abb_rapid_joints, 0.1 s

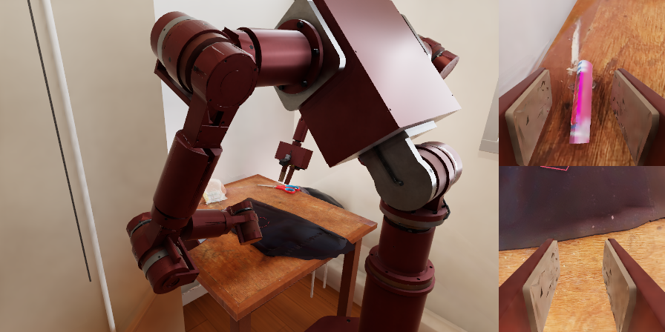R joints 157 -91 -88 -86 24 111 -80, 353 -186 124, 1 40 -91, 100 -3 0, 25. L joints 28 77 3 -83 26 87 -114, 363 248 21, 73 22 -65, 30 -95 1, 34. Camera -406 633 586, 72 -60 -34, -64 -77 0
T_ROB_R: MoveAbsJ [157.0,-91.2,-87.8,-86.4,23.6,111.4,-80.5], vmax, fine, tool0;
T_ROB_R: g_MoveTo 24.9;
T_ROB_L: MoveAbsJ [28.3,76.6,3.4,-83.5,25.7,86.5,-113.7], vmax, fine, tool0;
T_ROB_L: g_MoveTo 34.4;

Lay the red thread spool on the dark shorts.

T_ROB_R: MoveAbsJ [157.3,-91.7,-88.1,-86.2,23.3,111.6,-80.0], vmax, fine, tool0;
T_ROB_R: g_MoveTo 25.5;
T_ROB_L: MoveAbsJ [28.2,76.7,3.4,-82.9,25.6,86.2,-114.0], vmax, fine, tool0;
T_ROB_L: g_MoveTo 35.2;
